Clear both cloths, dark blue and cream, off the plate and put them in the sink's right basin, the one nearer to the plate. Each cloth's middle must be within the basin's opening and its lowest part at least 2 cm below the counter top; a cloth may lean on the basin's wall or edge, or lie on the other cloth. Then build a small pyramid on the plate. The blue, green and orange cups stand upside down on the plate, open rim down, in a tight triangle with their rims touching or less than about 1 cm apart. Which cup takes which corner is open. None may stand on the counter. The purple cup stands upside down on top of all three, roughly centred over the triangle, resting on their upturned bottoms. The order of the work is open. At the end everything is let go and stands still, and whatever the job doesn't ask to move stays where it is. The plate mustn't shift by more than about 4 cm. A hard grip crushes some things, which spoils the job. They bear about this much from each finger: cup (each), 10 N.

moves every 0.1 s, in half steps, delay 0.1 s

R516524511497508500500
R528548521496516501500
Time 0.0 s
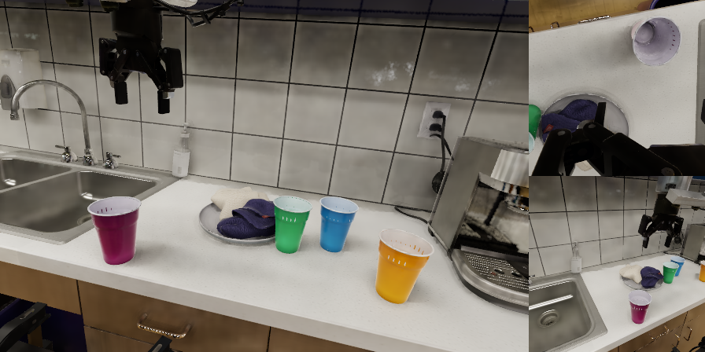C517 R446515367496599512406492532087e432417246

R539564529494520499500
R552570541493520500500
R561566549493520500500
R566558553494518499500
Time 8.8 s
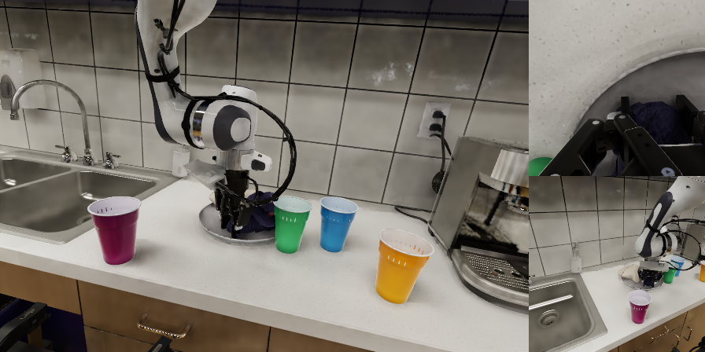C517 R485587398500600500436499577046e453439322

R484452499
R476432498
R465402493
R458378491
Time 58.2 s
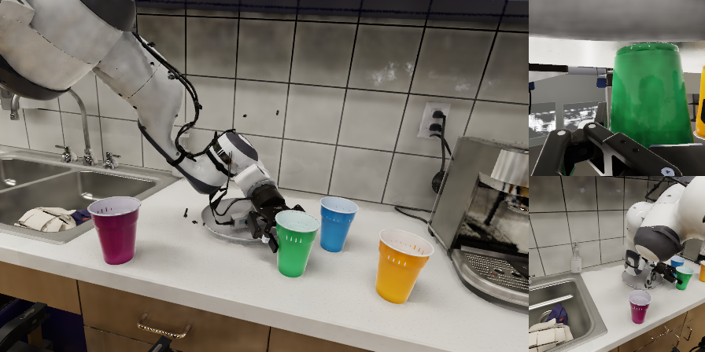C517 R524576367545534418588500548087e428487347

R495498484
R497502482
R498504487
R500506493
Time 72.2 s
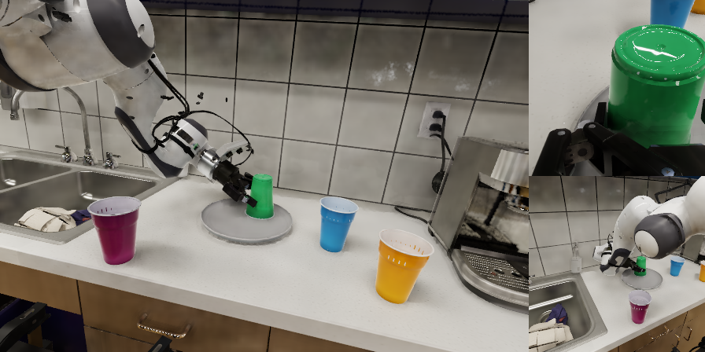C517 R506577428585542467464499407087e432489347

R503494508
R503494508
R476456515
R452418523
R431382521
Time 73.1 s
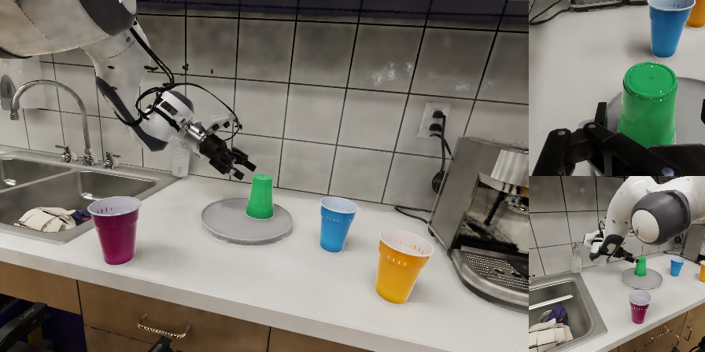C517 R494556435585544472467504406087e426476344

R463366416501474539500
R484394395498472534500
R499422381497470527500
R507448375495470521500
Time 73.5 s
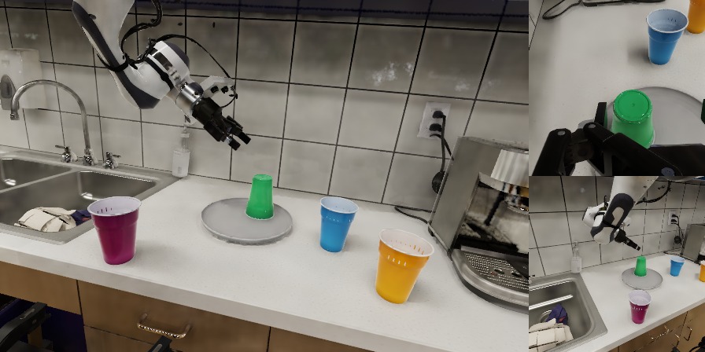C517 R490536429580557482476503403087e426450332

R504476400493476515500
R516496407494478505500
R530506413493476498500
R546512411494474492500
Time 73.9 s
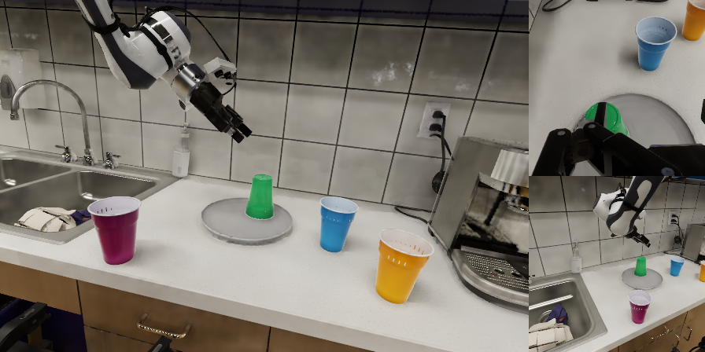C517 R492530417578562489485502401087e429434318

R539510429497482492500
R543516434499484488500
R548522440500484483500
R555532440501482477500
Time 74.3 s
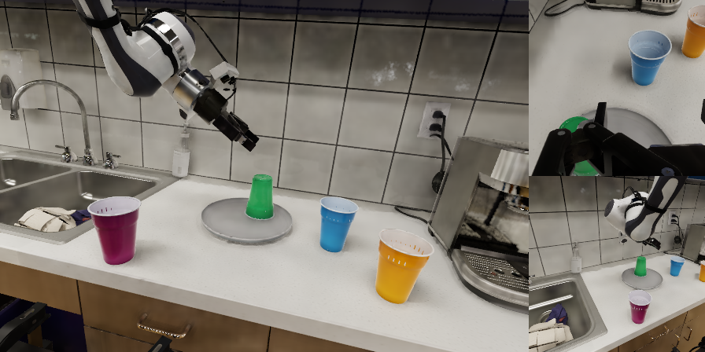C517 R499533406582557496496500400087e432428311

R543528451500486483500
R544536458500486480500
R549540466501486477500
R558548467503484473500
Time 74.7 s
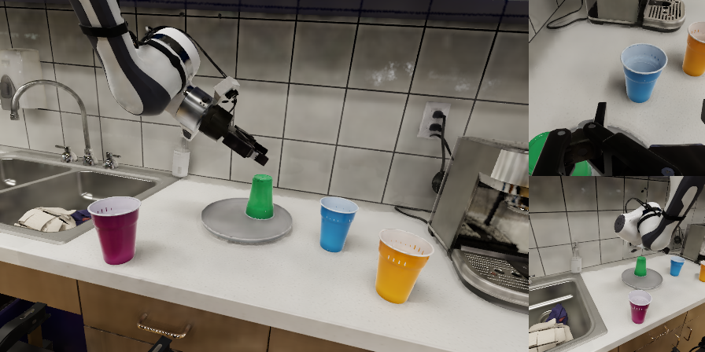C517 R506538399587549501501500400087e433427310

R548544477500488480500e503520530
R550554483501488477500e498534548
R556560491502488476500
R564570493501488472500
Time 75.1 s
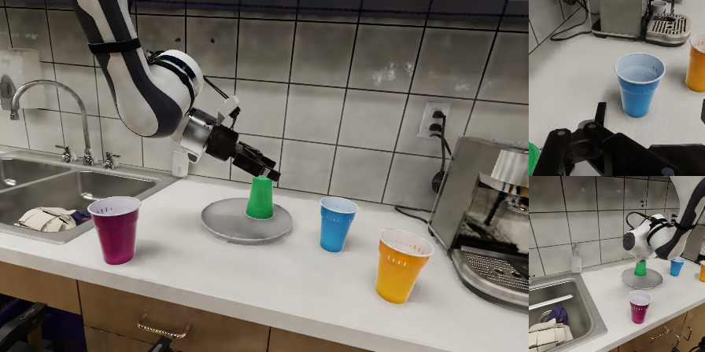C517 R513545394592538508509500400087e433430313

R554558495501490477500
R556562498500492480500
R556560506501494482500
R561558512501494482500
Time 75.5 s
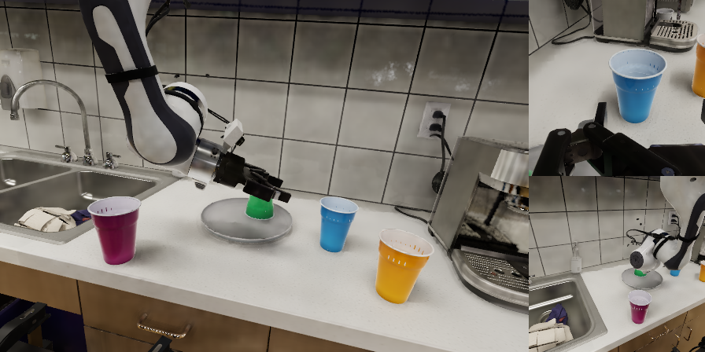C517 R519555390594530513513500401087e432436321

R559554516503496483500
R554548520502496486500
R547540523501496487500
R539534523500496490500
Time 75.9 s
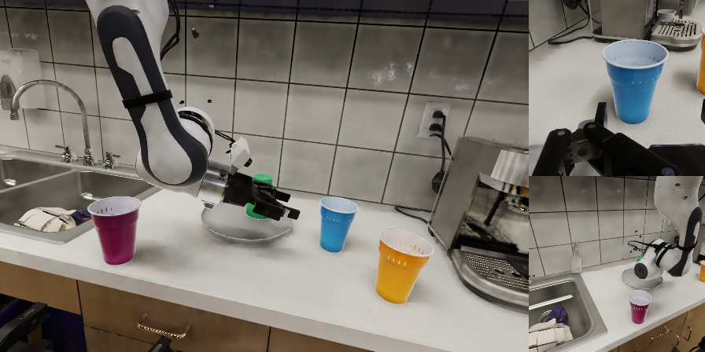C517 R525563389596526514514500401087e432443328

R537528523500498493500
R533522521501498494500
R530520520
R529522519
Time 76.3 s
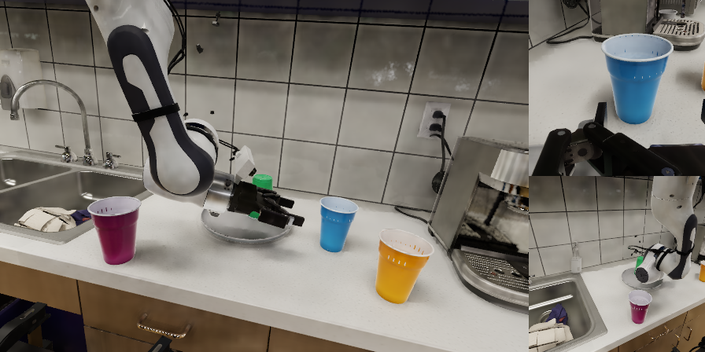C517 R528566390596524514514500401087e433448332

R526524518
R526524518
R523520518
R519516519
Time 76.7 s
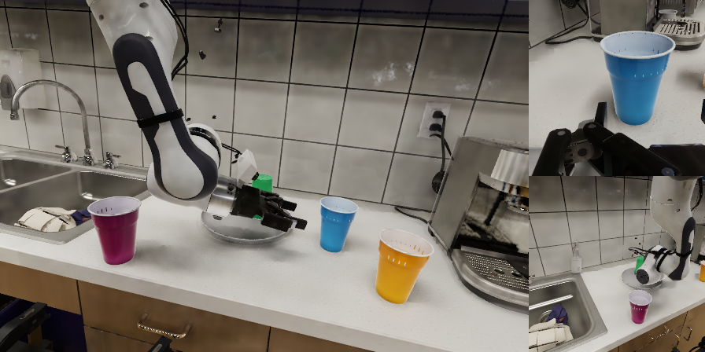C517 R530568390596523514514501401087e433450333

R516514518
R515512517
R515510517
R513510515
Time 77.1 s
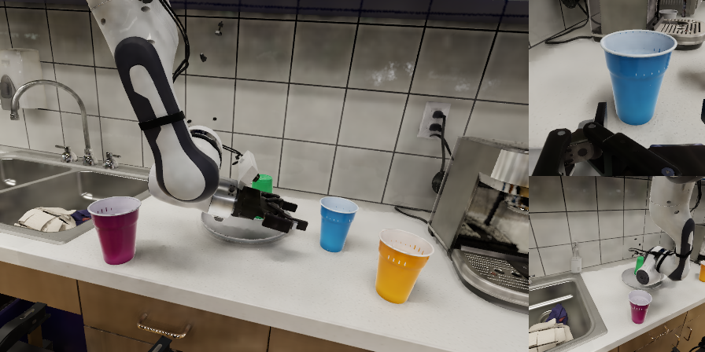C517 R530569391596523514514501401087e433451334

R512510513
R509508508
R504506505
R500502503
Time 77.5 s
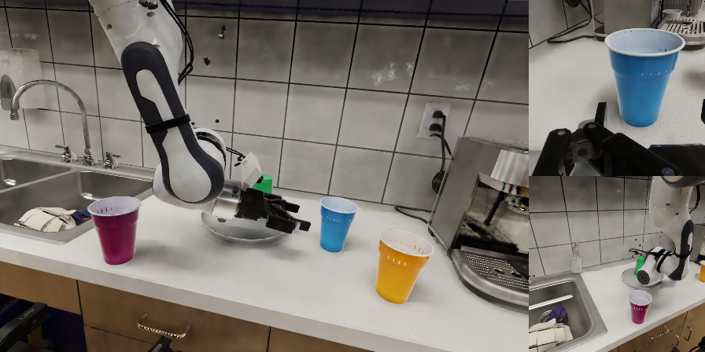C517 R532570392596523515515500401087e434452335

hold
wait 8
R520510500
R541522502
R560530508
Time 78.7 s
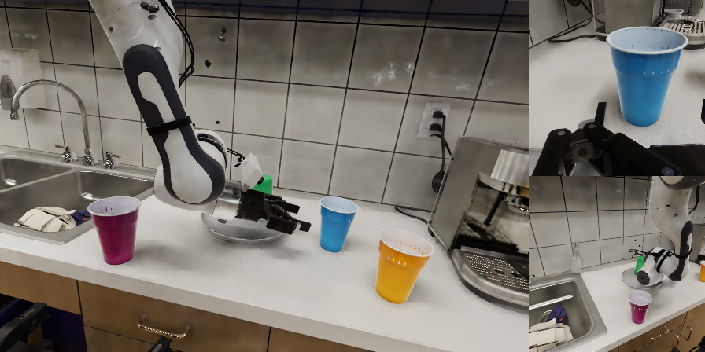C517 R532570393596523515516500401087e434453335

R571536512
R557532513
R551526515
R543518518
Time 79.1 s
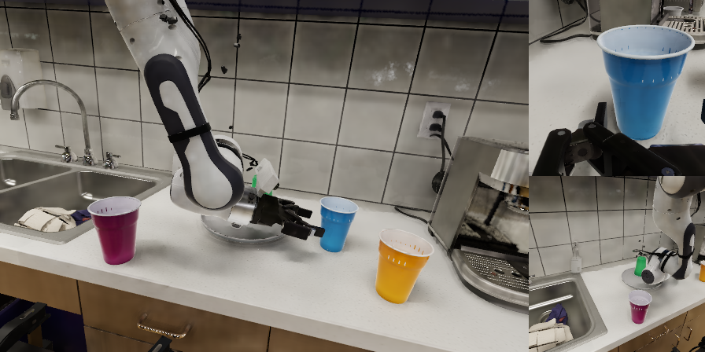C517 R541573392596523514515500401087e439456337

R540514518
R533510515
R531510512
R528508511
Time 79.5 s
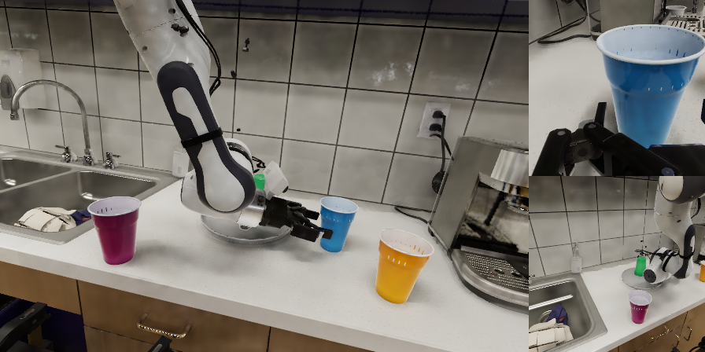C517 R546574393596523514515501401087e442459338

R528508511
R528508511
R528508511
R528508511
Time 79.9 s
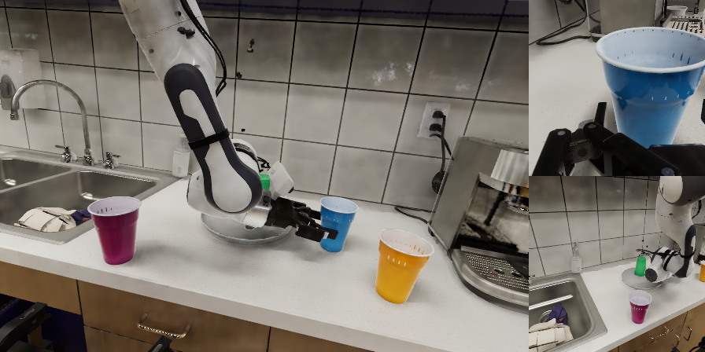C517 R549574394596523514515501401087e443459339

R526508511
R519506509
R513506508
R509506508
